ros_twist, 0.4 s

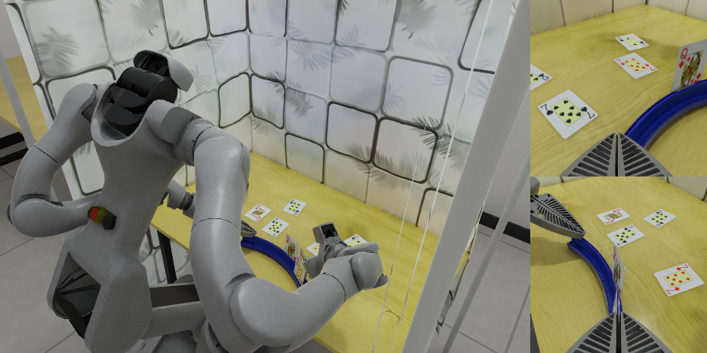R 221 -268 121, 36 62 -69, 86 -51 0, 1. L 262 -25 58, 58 -54 -61, -68 -73 0, 0. Camera -457 -679 945, 63 53 -56, 64 -77 0

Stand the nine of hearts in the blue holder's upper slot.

right_twist: {linear: {x: 0.001, y: 0.000, z: -0.012}, angular: {x: 0.00, y: 0.00, z: 0.00}}
right_gripper: {position: 0.000}
left_twist: {linear: {x: 0.000, y: 0.000, z: 0.000}, angular: {x: 0.00, y: 0.00, z: 0.00}}
left_gripper: {position: 0.000}
